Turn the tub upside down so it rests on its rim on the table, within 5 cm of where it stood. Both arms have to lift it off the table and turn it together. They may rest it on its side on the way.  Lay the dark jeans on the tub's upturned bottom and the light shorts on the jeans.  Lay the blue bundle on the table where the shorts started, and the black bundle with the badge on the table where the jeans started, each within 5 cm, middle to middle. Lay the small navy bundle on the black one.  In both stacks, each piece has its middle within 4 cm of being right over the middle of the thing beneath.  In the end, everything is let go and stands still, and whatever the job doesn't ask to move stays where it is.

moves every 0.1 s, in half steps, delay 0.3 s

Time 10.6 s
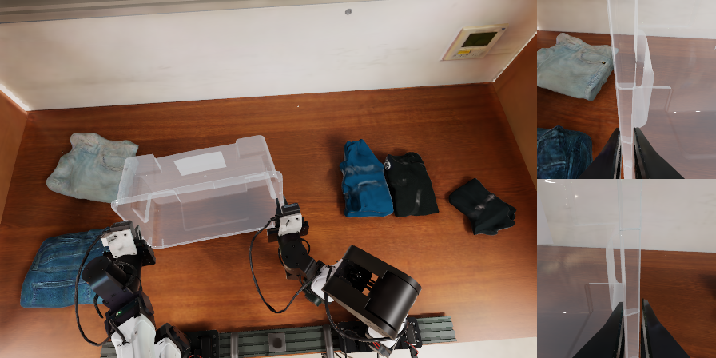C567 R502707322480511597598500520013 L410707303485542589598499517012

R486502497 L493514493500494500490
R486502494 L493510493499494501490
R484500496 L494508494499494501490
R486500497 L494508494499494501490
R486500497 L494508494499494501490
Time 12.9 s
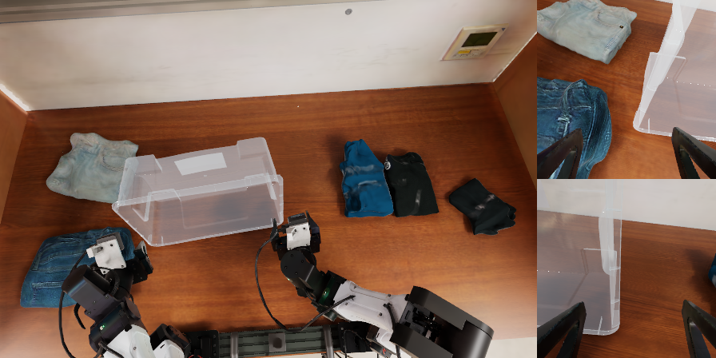C567 R510708311482535592598495521079 L407706289481564575595492531078

R503492520458508563500 L465458510494488475500
R486476531461510563500 L465460519494486472500
R475462543465512564500 L465464524494484469500
R469458551464512563500 L468466533494482469500
R469466554461512557500 L468468539491480469500
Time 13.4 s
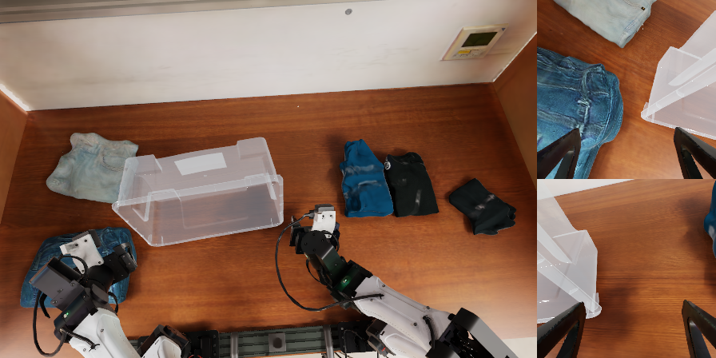C567 R521715312481559578597522507079 L399704287489578561587478544079

R467470560460512556500 L472474546490480468500
R462468564460514556500 L476480553488478469500
R461468565460514556500 L484486560487480470500
R460466567461514554500 L486488562486478469500
R458466565460514553500 L491490564483478469500
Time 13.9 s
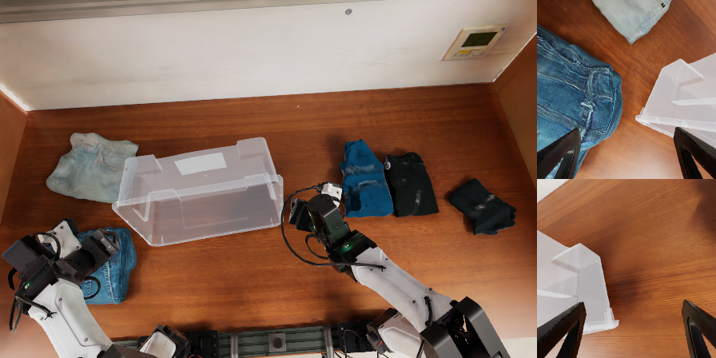C567 R519713321474572564591541490079 L394703291500585552574465557079

R460466564460514553500 L494490564483476469500
R458466560460514553500 L499490564483476469500
R458466554460514553500 L503490562486476469500
R455462549458514551500 L506490562486476469500
R457460544457514550500 L509490562484476468500
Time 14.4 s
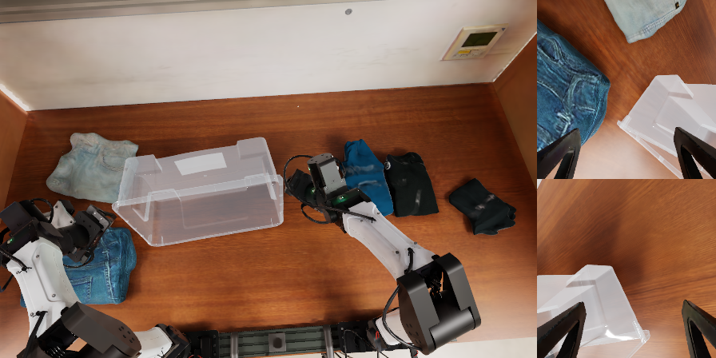C567 R514714333464582544580552469079 L393704302514591540557460571079

R457456541458514549500 L511488564486476466500
R457454539458514549500 L513486564487476465500
R459452536457516547500 L516486566488476463500
R461450534457516547500 L516486569488476463500
R466450534458516546500 L519490569490476465500
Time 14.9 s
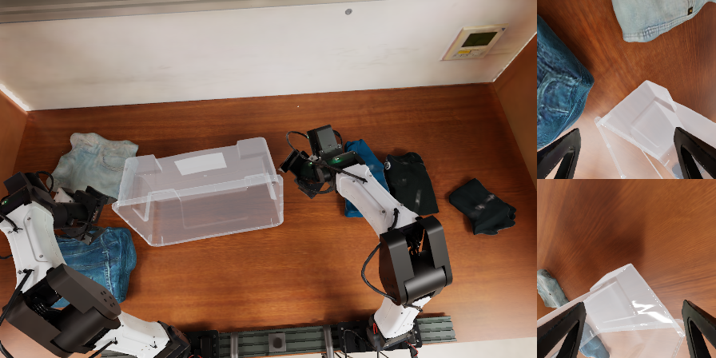C567 R508714340449583522567554449079 L393705311527592528537463585079

R472450531461516543500 L518492565493478468500
R478454529466516537500 L518492554494482472500
R483454526471514533500 L516492547496484476500
R486456523476514530500 L517492542497488480500
R492458523479514527500 L517492539498490482500
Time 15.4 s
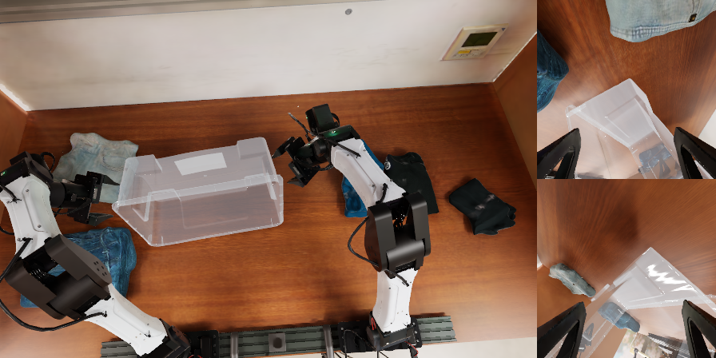C567 R502711345436577504554549431079 L395705321542588522517469594079

R495460520479512524500 L517492537500492483500
R496462521480512523500 L514494534500492483500
R496464521483512523500 L514494531498492484500
R497464520482512521500 L514494531498492484500
R499464518485512519500 L516492527501496487500
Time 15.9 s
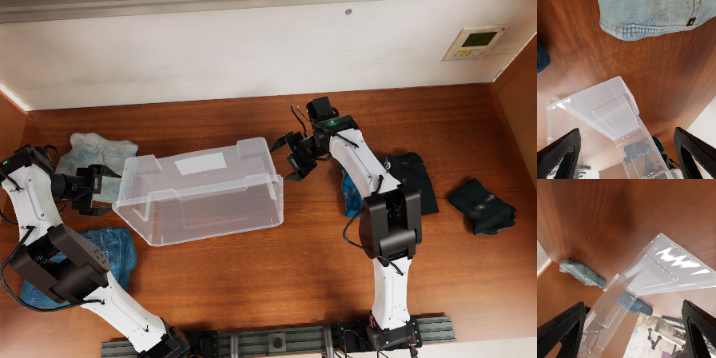C567 R499709347429570496547543423079 L396706326548585520507474596079

R500466517490510516500 L514492522504498490500
R503468514492510514500 L513490518504500493500
R504468516493510513500 L511490517504500493500
R504470516493510513500 L513490515504500493500
R506470514493510513500 L511492514504500493500
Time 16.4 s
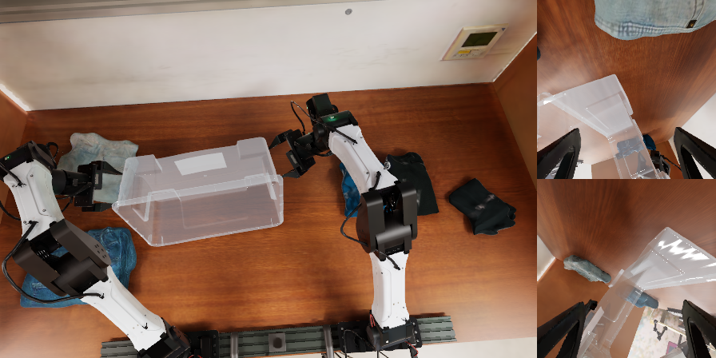C567 R498709348426567494545542421079 L396707328551584520502476597079

R504476510494508511500 L510494513504500496500
R501484504496504507500 L506496508
R499488501 L504498504
R497492500
hold
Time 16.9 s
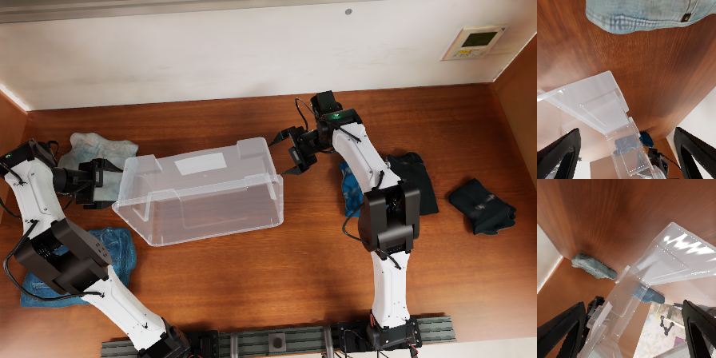C567 R499706350423564495540541418079 L397706330553582521502475597079

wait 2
R499502499 L504500501
R494502497 L509500503500502500500
R487502493499502499500 L521498507
R482502490 L533498510501504499500
R473502485497504497500 L545496514503504497500
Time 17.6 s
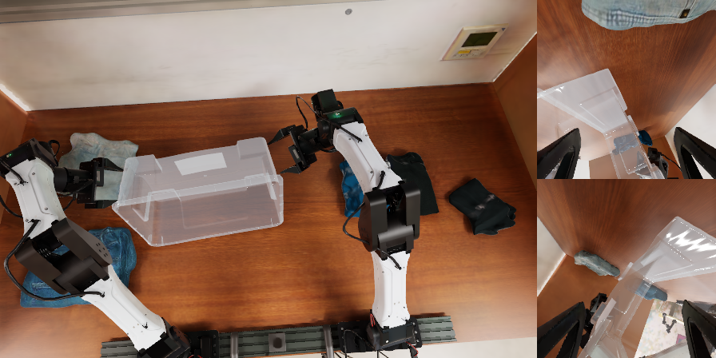C567 R498705350422563495538541417079 L398705330553582521502474597079

R464502476 L557494514503504497500
R453492465494500500500 L562482514504504493500
R447478462496496504500 L567468512506502489500
R449458461497494511500 L562450514510500484500
R442440457497490517500 L568440513511498477500
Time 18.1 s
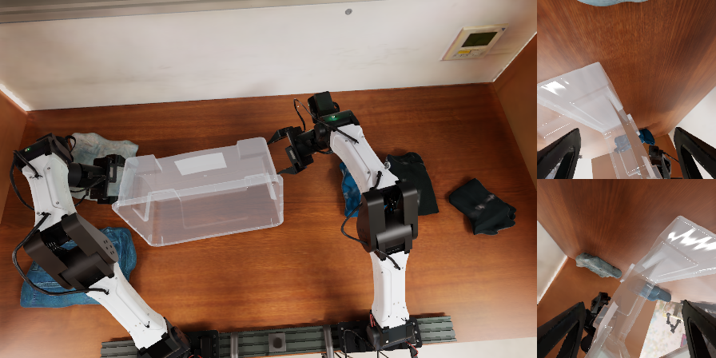C567 R495707349422562495537538415079 L407708334556581518505475597079

R436416451504486521500 L569418515518500476500
R433392448512484525500 L574396516525500474500
R432368444526484528500 L568374513538502473500
R432380444520484528500 L568388511535502473500
R430376437523482528500 L564384509542504471500
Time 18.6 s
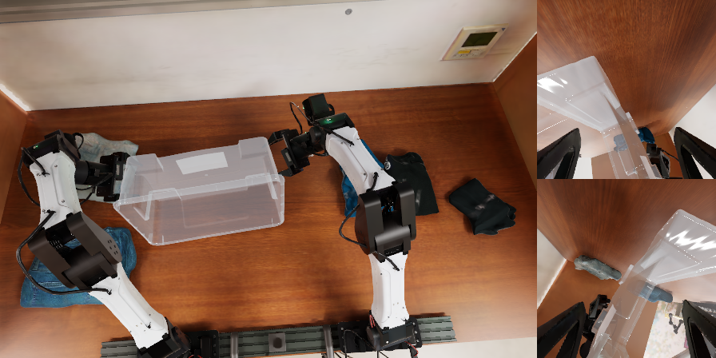C567 R494707349423564496535537414080 L408707335556581520505473596079

R426386433529480528500 L558388504549508470500
R423390427538478526500 L555382501556510468500
R421392423543478525500 L551382499563512470500
R423398422546478525500 L551386499566514472500
R426416422544478524500 L552398498566518472500
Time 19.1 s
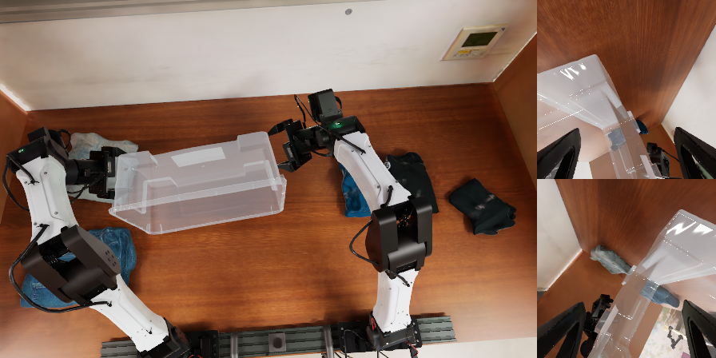C567 R494694350421560511532557424080 L408695335555576533505457590079

R429432422541478521500 L552406495566520472500
R430446420541476521500 L552414492566522472500
R430452420543476519500 L551416491568522474500
R431456419545476519500 L551418488570522477500
R433458417547476518500 L551418485571524480500
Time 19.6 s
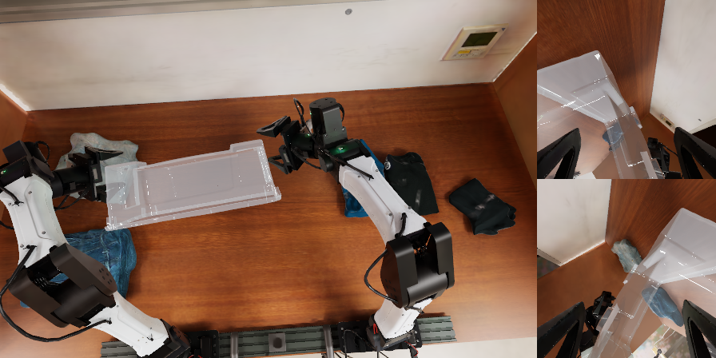C567 R491683349418548531528581449080 L404687335557562553508431572079

R437462410548476516500 L554420477569524481500
R441466403550476515500 L553422471571524482500
R445470390550474515500 L555430458569524484500
R451474382550474515500 L555434450569524487500
R453484373545472514500 L553448443566522492500
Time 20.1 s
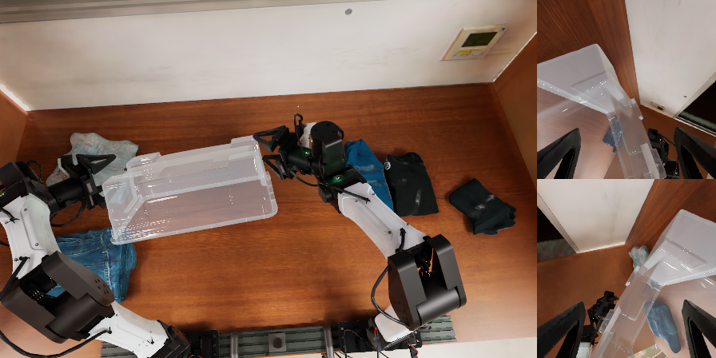C567 R488682346416530545522595478080 L402686333561544566513412546079

R455494369543472511500 L553460440562520497500
R453510373531470508500 L549478447552516498500
R451522376524468507500 L542496460545512500500
R448532382511464506500 L538520470530510495500
R447544389501464504500 L537540474513506490500
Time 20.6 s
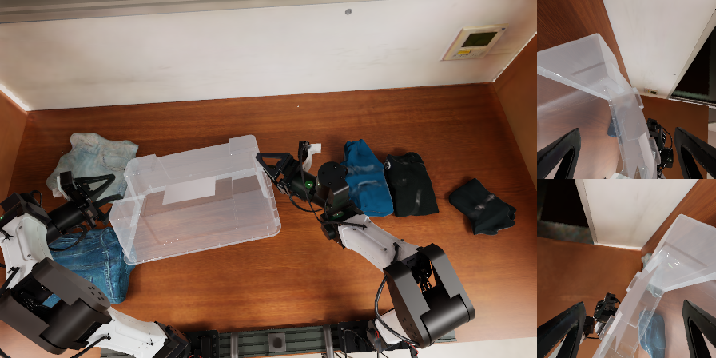C567 R490684335417509555518598511080 L405687320567527569516404522080

R447558394493464501500 L538544476500506489500
R448558396489464500500 L537542474491504486500
R451550401489466500500 L534544474484504487500
R457542410492470503500 L529552470479504487500
R467534428494478503500 L524546473482502490500
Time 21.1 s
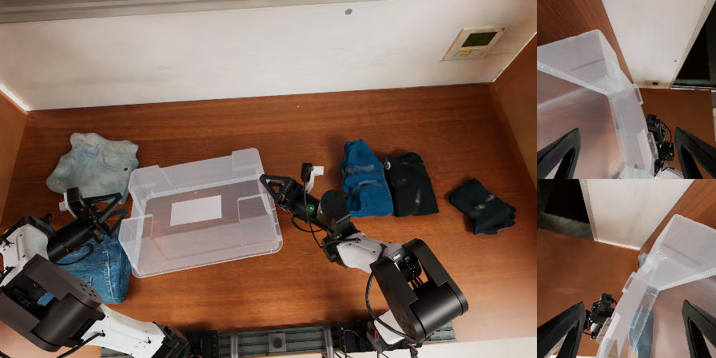C567 R492695327418509556519597513080 L406695314569524569519403515080

R477530444494486503500 L517538474483500492500
R494514463496492501500 L504522479489498494500
R507516473494496500500 L493518479490500496500
R505514474496496499500 L494518480491500497500
R515508481496498499500 L484514485
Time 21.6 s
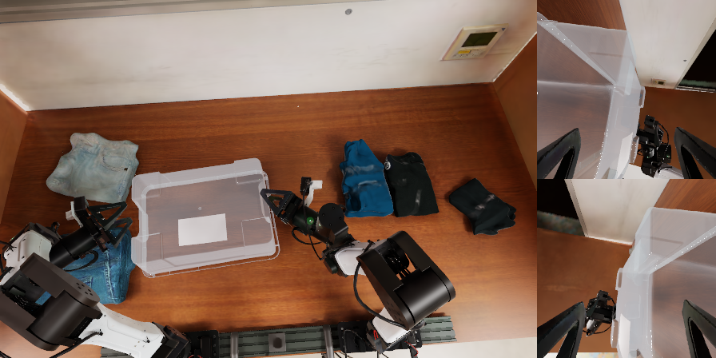C567 R492702322417511555520597511080 L407701311569528567518404522080

R524502490 L476504488499502507500
R528498491 L470500488500502508500
R531492494500502500500 L469498489504500510500
R524488493 L476500490504500510500
R520488491 L479502490503502508500
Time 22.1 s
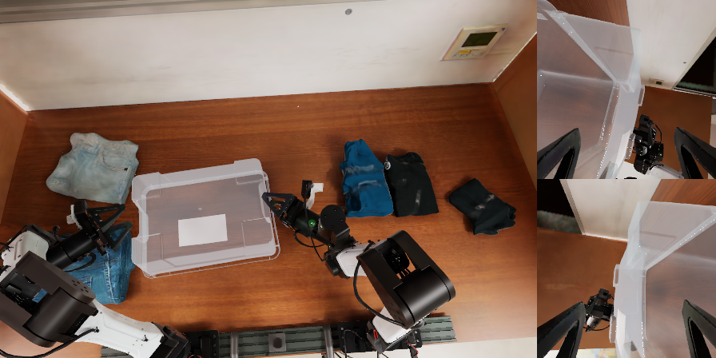C567 R494704321417513554520598508080 L405702309570528566513405527080

R523490491 L479500490501502507500
R524490493 L474500489503502508500
R525490491 L474500489503500508500
R520490491 L479502490503502508500
R515492490 L484502490504502507500
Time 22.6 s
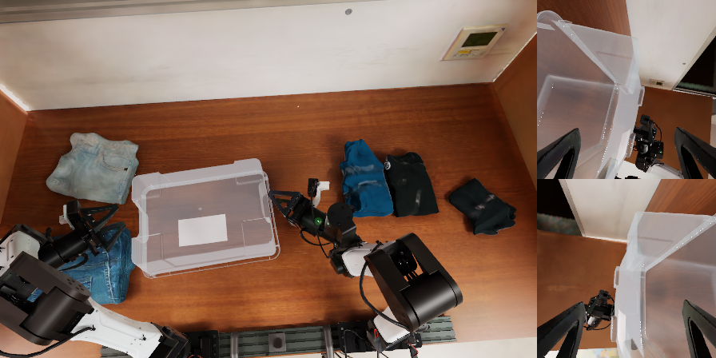C567 R498703322417513554520598507080 L401701309570528566513405527080

R510494490 L490504490503502506500
R510494490 L491504492503500506500
R510494490 L491502492501500507500
R510494490 L491502492501500507500
R507496493 L493502493
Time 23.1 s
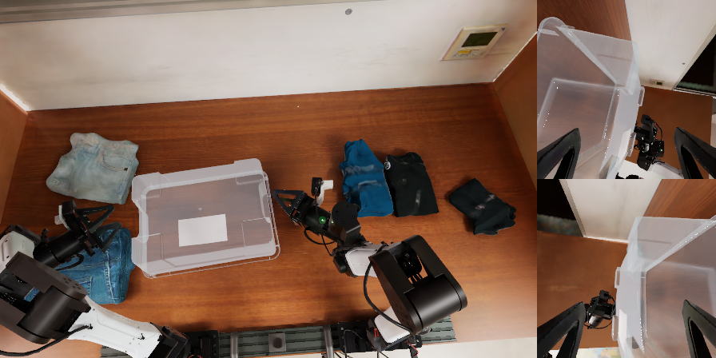C567 R499703322417513554520598507080 L400701308570528566514405526080

R504498499 L496500496
R503500500
hold
hold
hold
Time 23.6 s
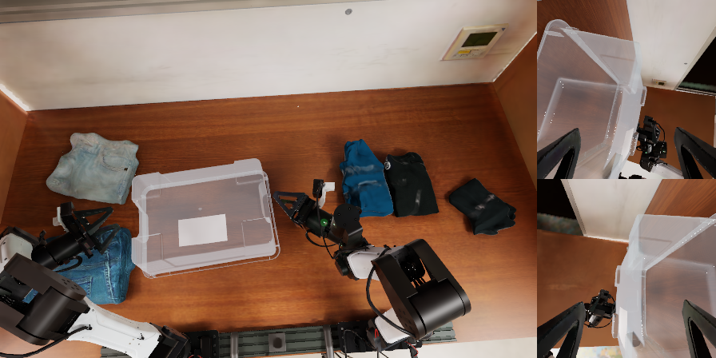C567 R500702321417513554520598508080 L399701307569530566516405526080

hold
hold
R506498503500504500482 L496498496500498500482
R511498506499504499482 L491496492499496501482
R528498511494508497483 L479496482494492503489
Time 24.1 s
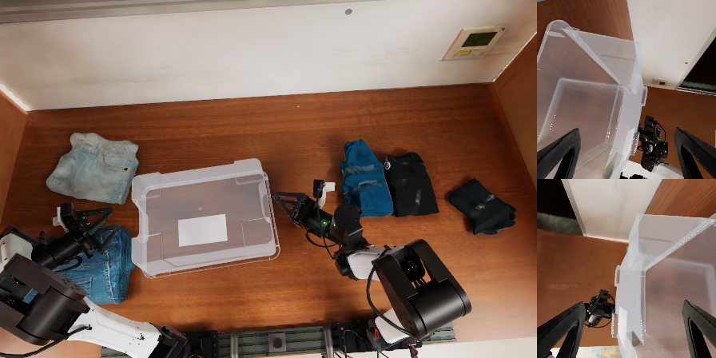C567 R500702320417513554520598508080 L399702307569530566517405526080

R540500517490512496492 L471496472489490506500
R557498519487514496500 L459496459483484506500
R567498521484516493500 L451496450479480507500
R577498519482518493500 L446500441475478506500
R574492516483516495500 L446504438472476506500
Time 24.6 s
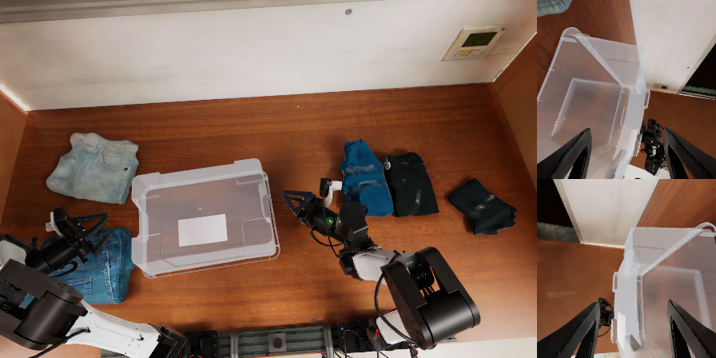C567 R507702323421518559523597501055 L393702303564534569518406529061

R574488516484516496500 L444508437470474505500
R574484516486516494500 L444506437469474506500
R574476519486518494500 L444504437469474506500
R574468522489518494500 L443504438469474506500
R574466522490518493500 L441500437470472507500
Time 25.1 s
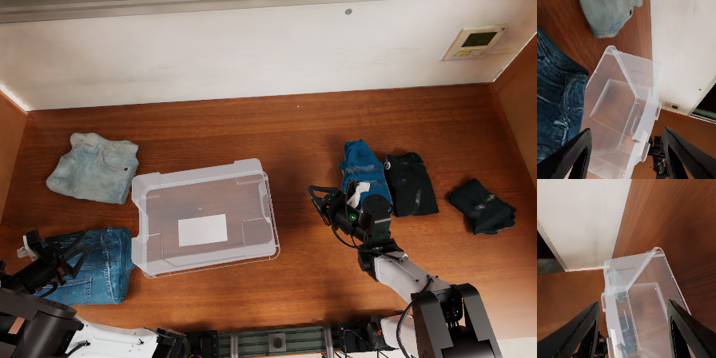C567 R524706325433534566527594479055 L382703292551546573518412544061

R577466522490516493500 L441498437470470507500
R577466519491516492500 L443494436470470507500
R578464518493516490500 L443492436470470507500
R578464512491516489500 L441492434470470507500
R581464512491518489500 L441496434470468507500
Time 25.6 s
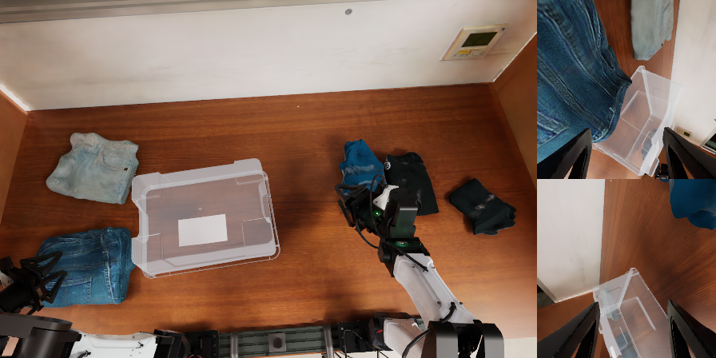C567 R544706325448551569527586456055 L368705278532563571514423562061

R584464509491518486500 L441502434470468507500
R586466506490520485500 L443508436470468507500
R588472502490520485500 L443518438472468506500
R589474501489520483500 L444526443473470505500
R589484495486520483500 L449534450476472502500
